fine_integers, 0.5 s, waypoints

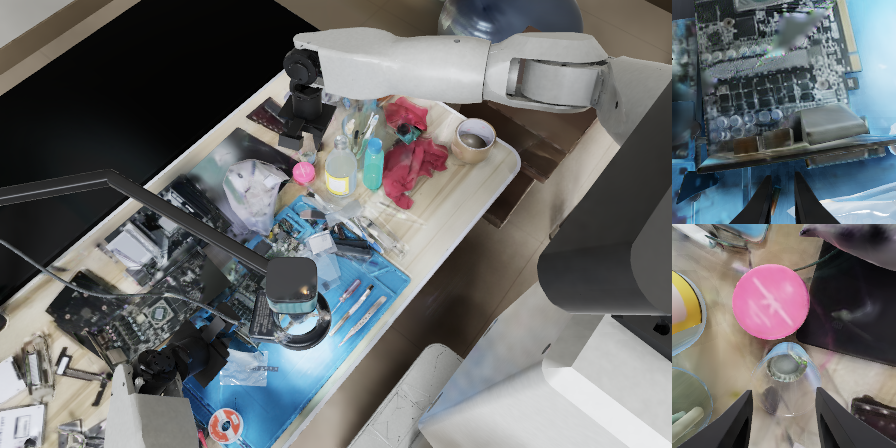R 637 -241 53, -10 15 -98, 93 37 -4, 39. L 476 171 18, 6 -55 -84, -99 6 -11, 14. Camera 186 186 941, 28 -32 -90, -75 -66 0
63657,-24095,5252,-16699,-24610,-991,3873,47637,17079,1797,18369,-20083,6562,1390

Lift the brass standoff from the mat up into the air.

63654,-24096,5249,-16698,-24610,-990,3965,48206,17921,1756,18319,-20116,6572,1592
